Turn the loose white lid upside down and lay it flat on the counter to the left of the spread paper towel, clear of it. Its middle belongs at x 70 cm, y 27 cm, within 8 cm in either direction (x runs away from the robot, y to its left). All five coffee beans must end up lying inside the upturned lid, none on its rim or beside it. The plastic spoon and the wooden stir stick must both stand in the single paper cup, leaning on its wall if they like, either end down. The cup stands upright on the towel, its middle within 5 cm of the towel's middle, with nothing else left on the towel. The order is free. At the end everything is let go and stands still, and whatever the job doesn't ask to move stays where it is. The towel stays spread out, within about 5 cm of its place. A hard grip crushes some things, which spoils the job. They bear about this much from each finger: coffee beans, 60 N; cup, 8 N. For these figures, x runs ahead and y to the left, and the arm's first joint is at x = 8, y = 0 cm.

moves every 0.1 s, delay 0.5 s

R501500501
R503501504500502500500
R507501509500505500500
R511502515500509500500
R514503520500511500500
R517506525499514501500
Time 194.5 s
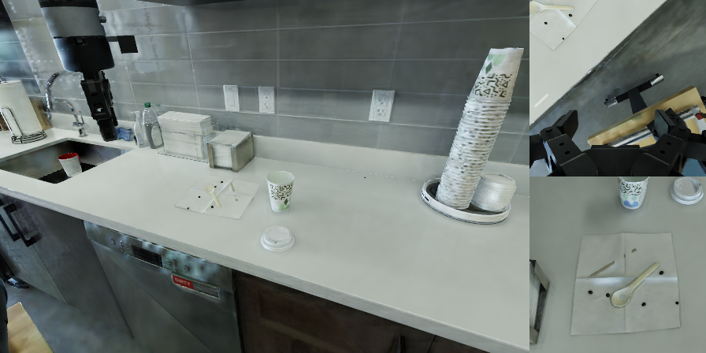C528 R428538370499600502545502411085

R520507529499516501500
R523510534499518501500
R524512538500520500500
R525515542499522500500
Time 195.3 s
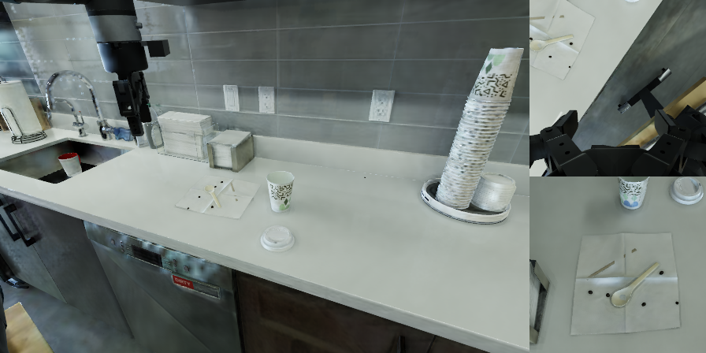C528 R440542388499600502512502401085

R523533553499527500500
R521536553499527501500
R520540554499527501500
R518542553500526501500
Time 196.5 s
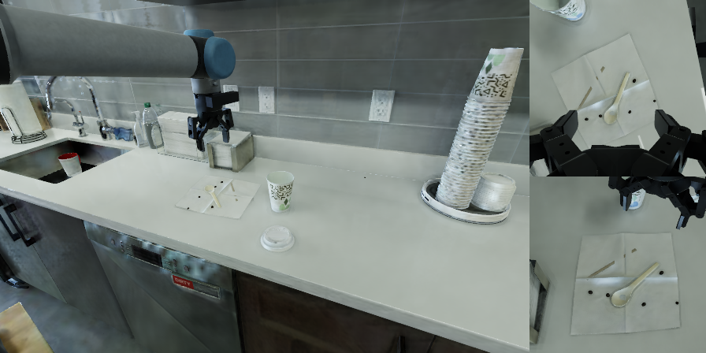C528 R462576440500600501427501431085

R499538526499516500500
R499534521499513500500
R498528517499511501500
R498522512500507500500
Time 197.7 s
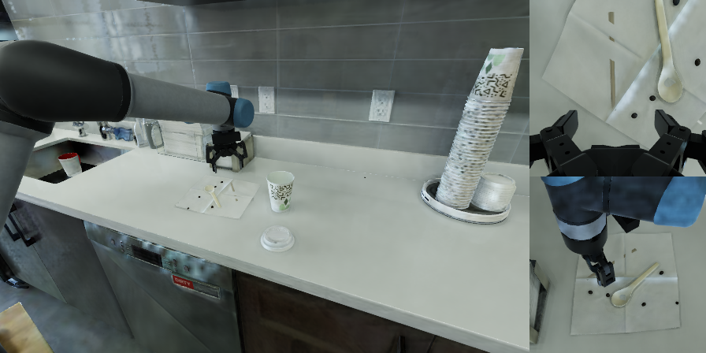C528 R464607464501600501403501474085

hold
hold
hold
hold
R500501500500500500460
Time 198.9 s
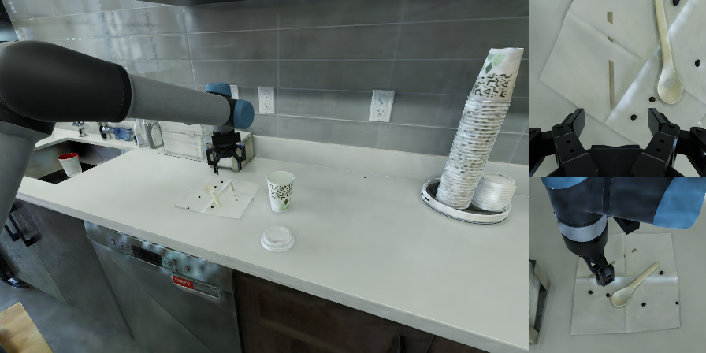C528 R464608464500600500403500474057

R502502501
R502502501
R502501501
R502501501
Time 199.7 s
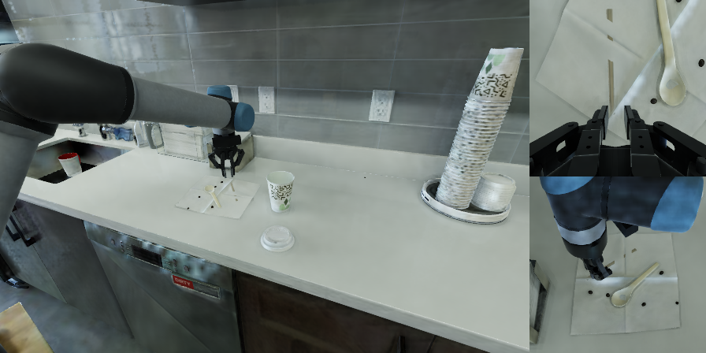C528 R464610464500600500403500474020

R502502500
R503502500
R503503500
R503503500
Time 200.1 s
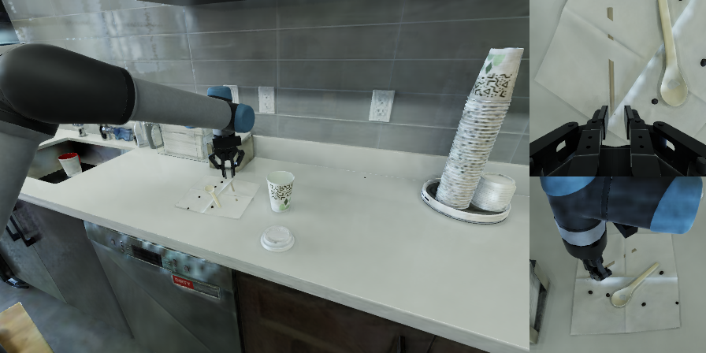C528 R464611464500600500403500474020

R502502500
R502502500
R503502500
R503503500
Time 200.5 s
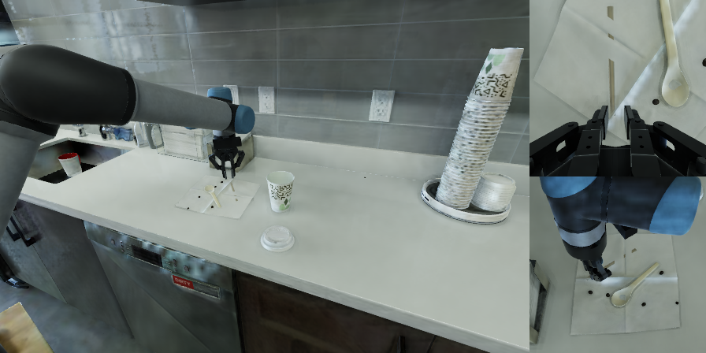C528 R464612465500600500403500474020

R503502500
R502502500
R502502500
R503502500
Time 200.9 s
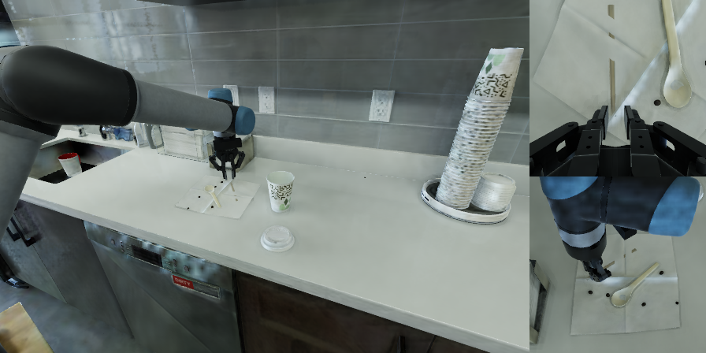C528 R464613465500600500403500474020

R503502500
R503502500
R503502500
R503502500
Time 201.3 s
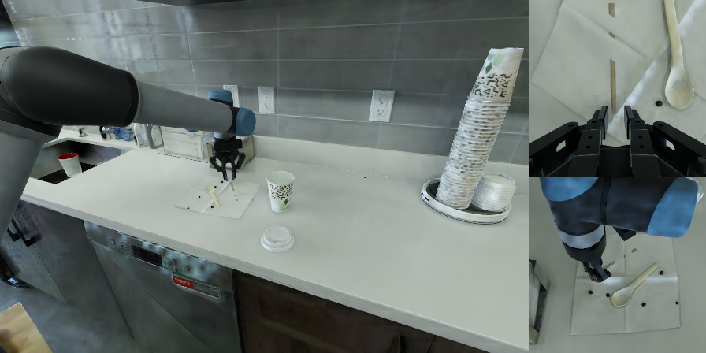C528 R464614465500600500403500474020

R503502500
R502503500
R502502500
R502502500
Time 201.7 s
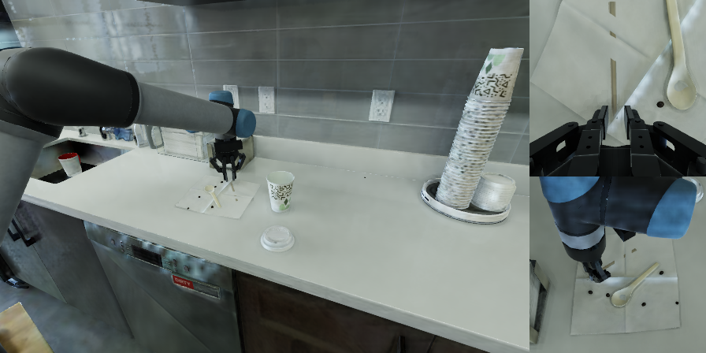C528 R465615465500600500403500474020

R502502500
R502503500
R502503499
R502503499
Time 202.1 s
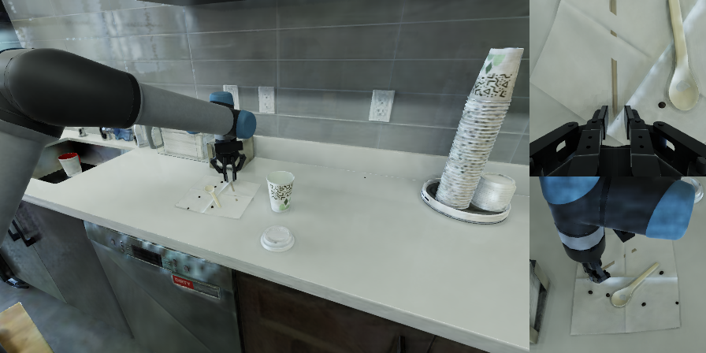C528 R465616465500600500403500474020

R502503499
R502503500
R502503500
R502503500
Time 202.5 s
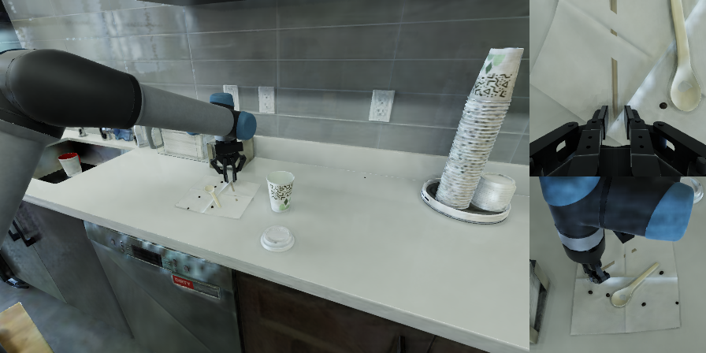C528 R465617465500600500403500474020

R502502499
R502502499
R502502499
R502502500
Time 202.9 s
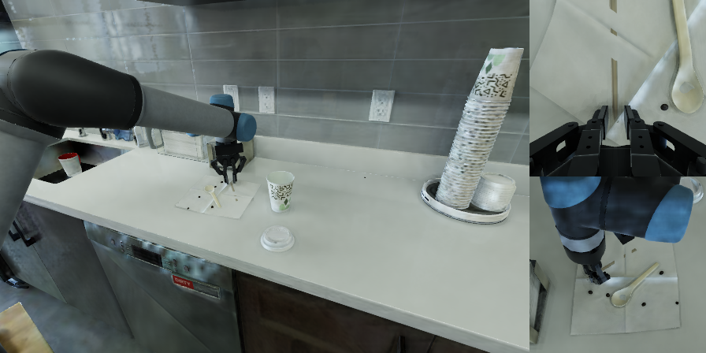C528 R465618465500600500403500474020

R502503500
R500500500
hold
R500499499
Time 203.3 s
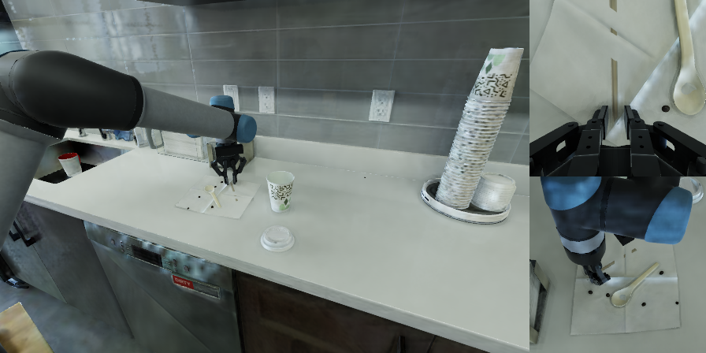C528 R465618465500600500403500474020

R501498500
R501498500
R501498500
R501498500
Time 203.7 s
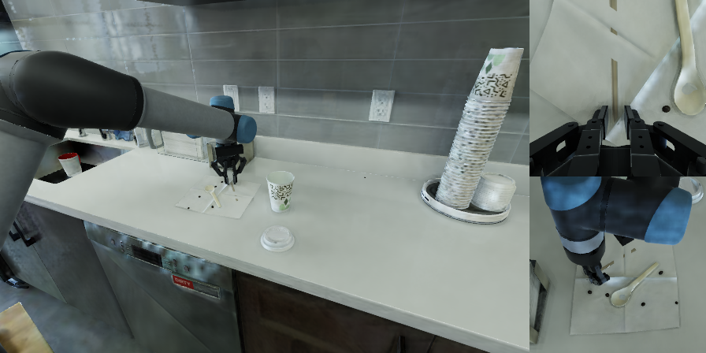C528 R465618465500600500403500474020

R501498500
R501498500500500500481
R501498500500500500481
R501498500500500500481
R501498500500500500494
R501486500501500500493
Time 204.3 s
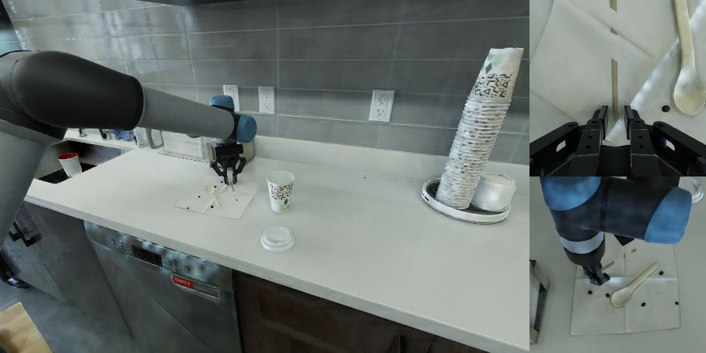C528 R465618465500600500403500474019

R501474500501500500493
R500459501508503499493
R500452502516506499493
R501448501522508499493
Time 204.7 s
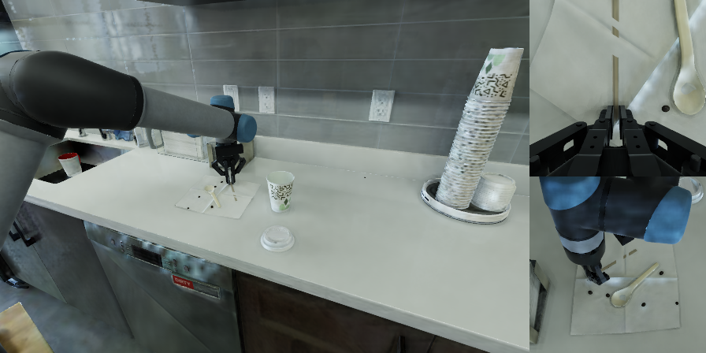C528 R465618465500600500403500474007

R502448500522507500493
R508452495522507499493
R513455491522508499493
R523462482522508499493
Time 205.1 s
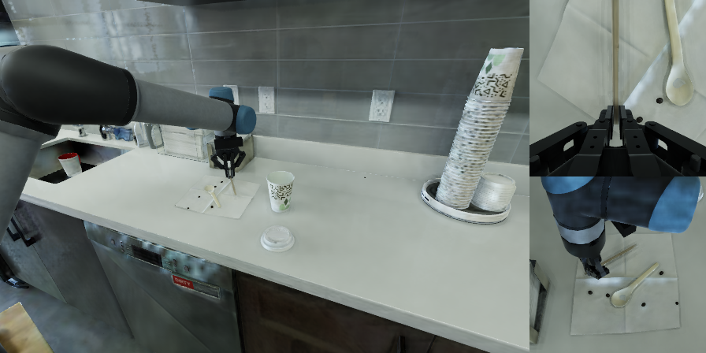C528 R465605466501599512402504478007

R528466477521508500493
R533469473522508500493
R534469473522508500493
R534470472522508499493
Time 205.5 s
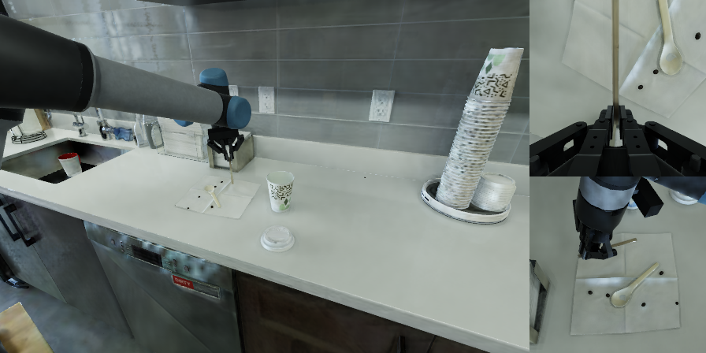C528 R468590464504594535401508488007

R534470471521508499493
R534470472522508499493
R534470472522507500493
R534470472522507500493
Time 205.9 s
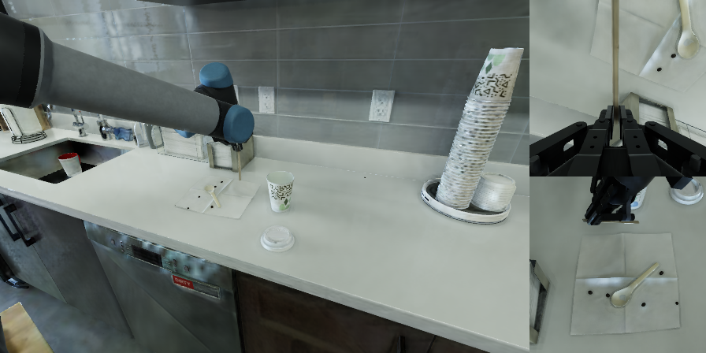C528 R480578455509579561401510502007

R533470471521508500493
R534470471522508500493
R534471471522508500493
R534472471522507500493
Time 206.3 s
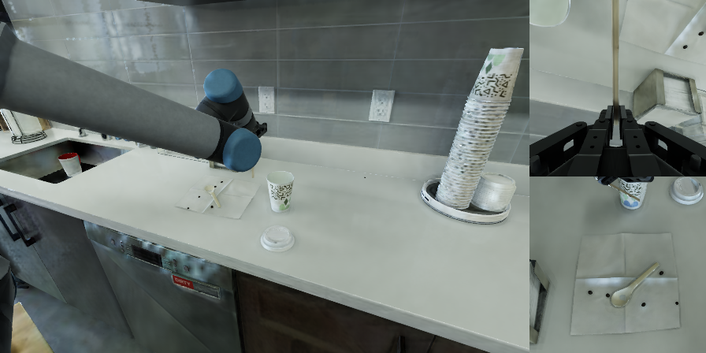C528 R491569446516562577401510512007

R534473471521508500493
R522484482513505500500
R509495492505502501500
R499502500
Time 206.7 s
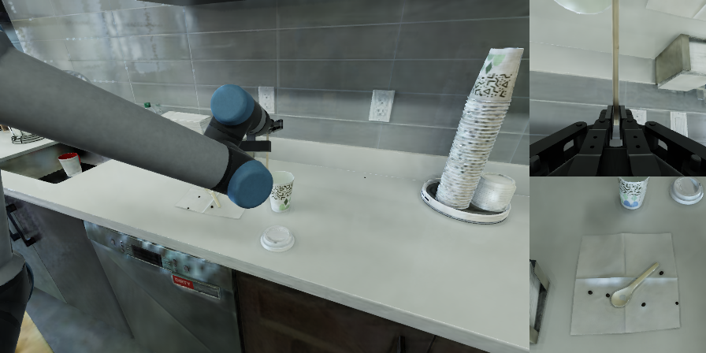C528 R506556435525536590403504525006

R500500500
R500500500
hold
hold
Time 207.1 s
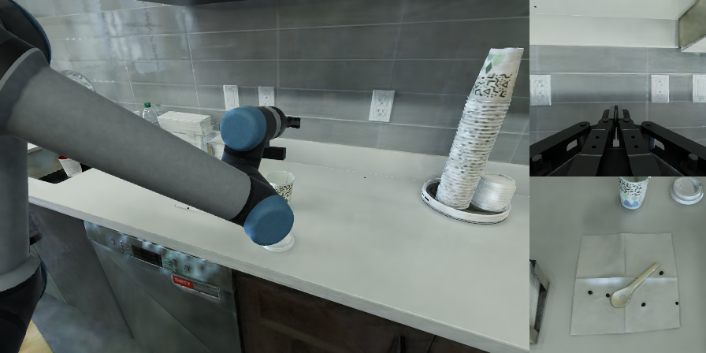C528 R513551429530523593405500531002

hold
hold
hold
R500502500500500500522
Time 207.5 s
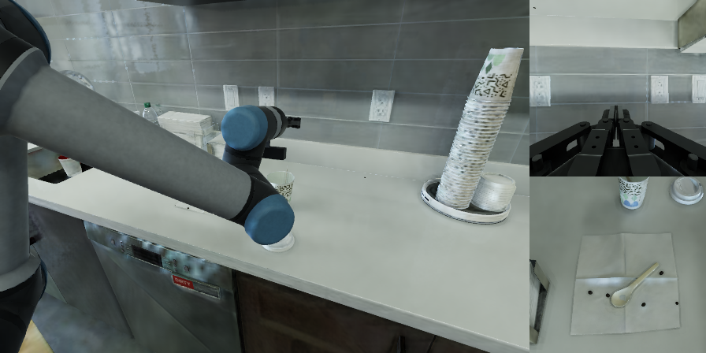C528 R513551429530523593405500531002

R500503500500500500522
R500504500500500500522
R500504500500499500512
R500504500
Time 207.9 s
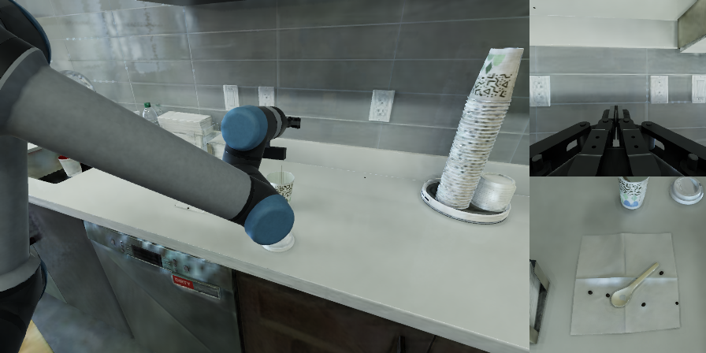C528 R513551429530523593405500531002

R500504500
R500503500
R500504500
R500504500
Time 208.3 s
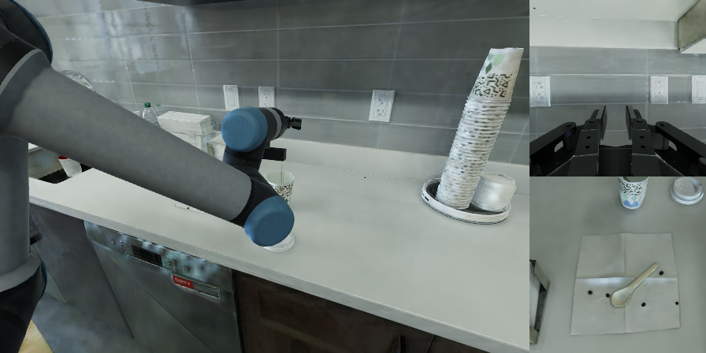C528 R513552429530523593405500530023

R500504500
R500504500
R500504500
R500504500500499500500
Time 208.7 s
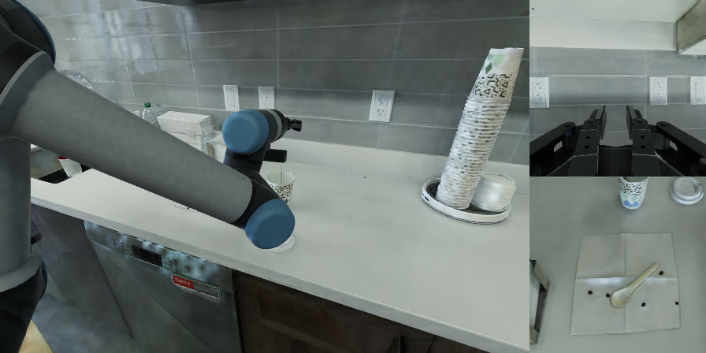C528 R513553429529522593405500530024

R500503500
hold
hold
hold
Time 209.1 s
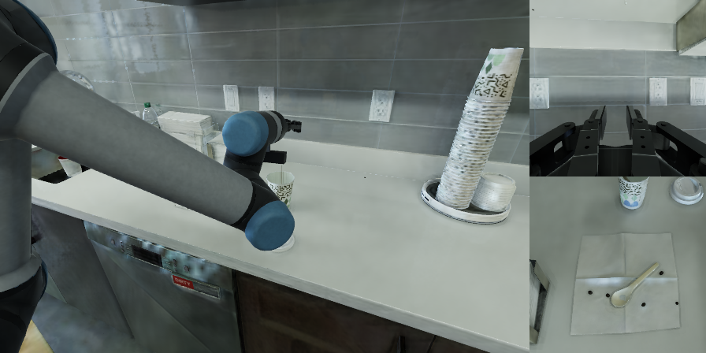C528 R512553429529522593405500530024

R501521501499497500500
R500565500499489500500
R496603497500482500500
R492597494501483500500
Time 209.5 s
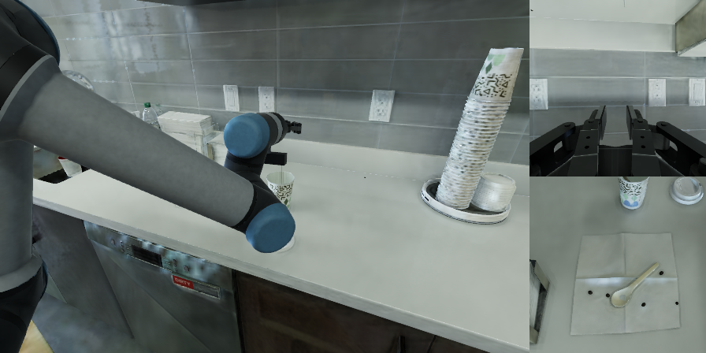C528 R512554429528522593404500529024

R493552495501491500500
R497514498
hold
hold
hold
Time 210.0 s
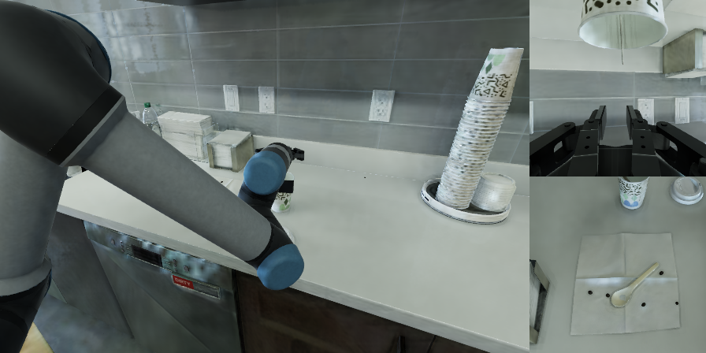C528 R511584428511522597401500511024

R501503507
R502510522
R502513529
R500509520
R499503507
hold
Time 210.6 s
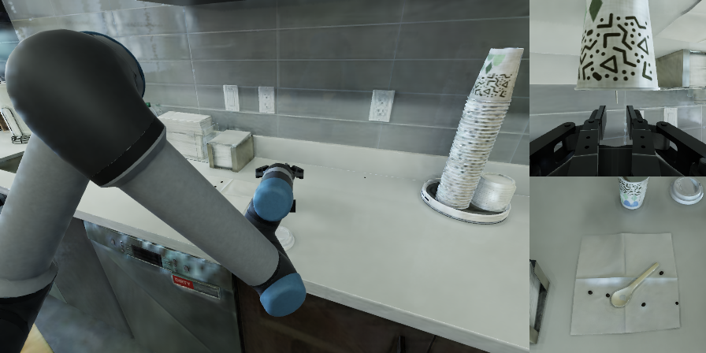C528 R511586429510522597401500510024

hold
hold
R500500501500500500476
R500500501500500500476
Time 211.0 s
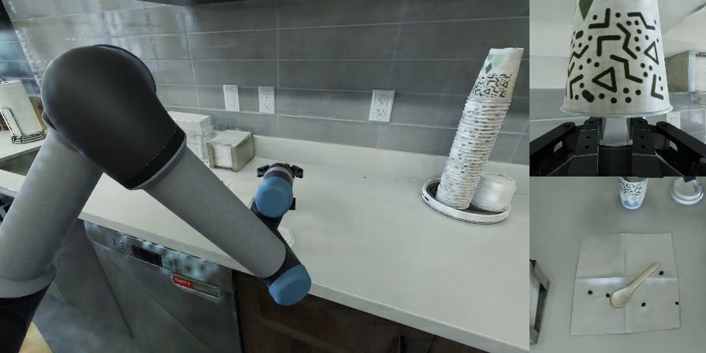C528 R511589435510522597401500510024

R500500500500500500476
R500500500500500500490
hold
R500499500
R500480500
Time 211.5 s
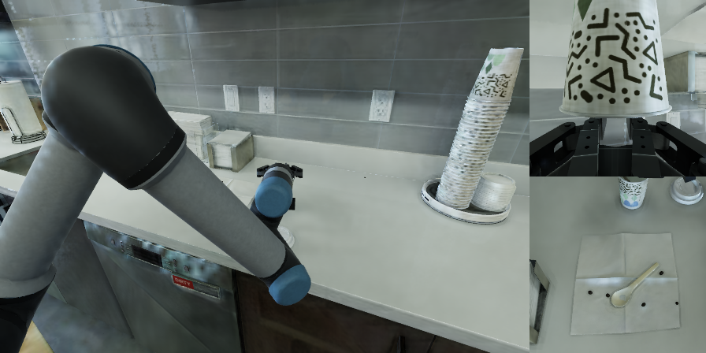C528 R511589435510522597401500510006

R500460500
R500463500
R500481500
R500497500
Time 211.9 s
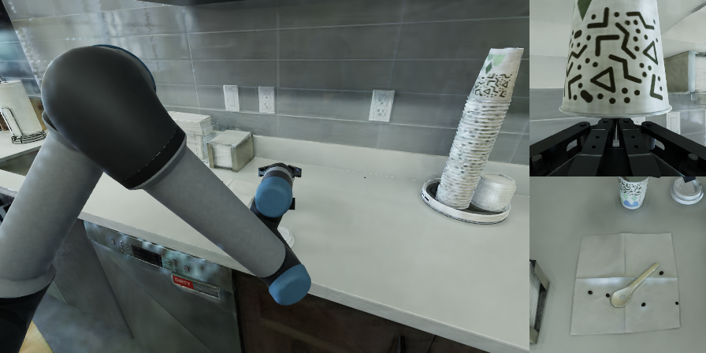C528 R511589435510522597401500510002

R500498500
hold
hold
R500509500
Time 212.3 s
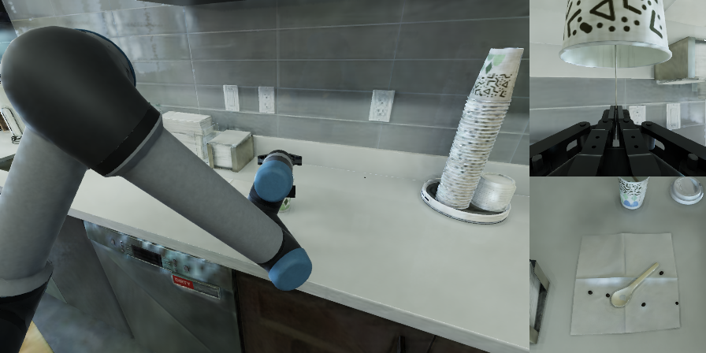C528 R511580435510522597401500510002

R500527500
R500536500
R500527500
R499512500
R499504500
R499503500
R499504499
